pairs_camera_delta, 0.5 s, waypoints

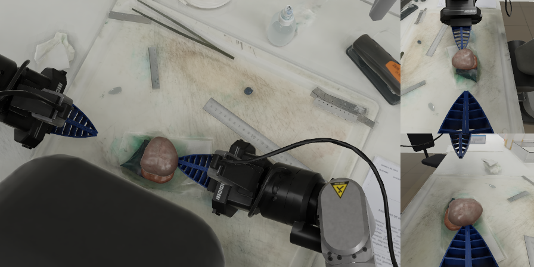R -28 50 1040, -86 -23 46, 35 -92 18, 0. L -176 -5 980, 70 38 61, -35 92 -18, 0. Camera 1069, 0 -19 -98

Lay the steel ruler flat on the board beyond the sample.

R: position x=+5 y=+3 z=+2 rotation rx=-0.2 ry=+0.6 rz=-0.1 | L: position x=-3 y=-2 z=+1 rotation rx=+0.1 ry=-0.1 rz=-0.2
